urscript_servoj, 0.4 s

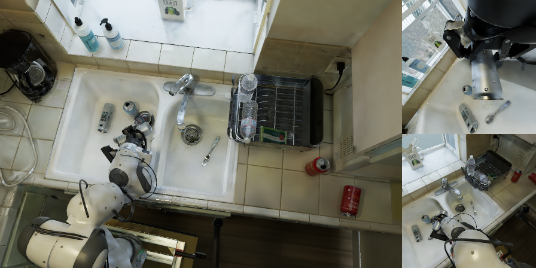R joints -39 -9 31 -165 -42 207 90, 493 50 48, 68 15 -72, -54 -56 -63, 58. Camera 175 -305 1289, 29 6 -96, 21 -98 0
servoj([-0.6880, -0.1638, 0.5425, -2.8747, -0.7308, 3.6044, 1.5713])
rq_move(87)

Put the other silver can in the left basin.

servoj([-0.6416, 0.0233, 0.6601, -2.8114, -0.5835, 3.5662, 1.1776])
rq_move(90)
